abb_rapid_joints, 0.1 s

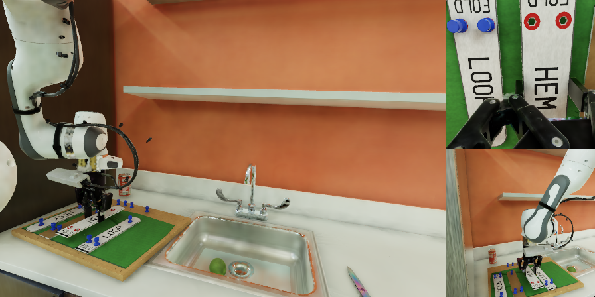R joints 19 16 6 -137 -4 154 31, 453 224 171, 0 1 -100, 7 100 1, 51. Camera -78 -368 532, 95 28 -16, 29 -96 5
MoveAbsJ [19.1,16.2,6.5,-137.1,-3.9,153.8,30.8], vmax, fine, tool0;
g_MoveTo 51.1;

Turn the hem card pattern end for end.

MoveAbsJ [19.9,19.7,5.7,-134.9,-4.8,154.6,32.2], vmax, fine, tool0;
g_MoveTo 11.6;
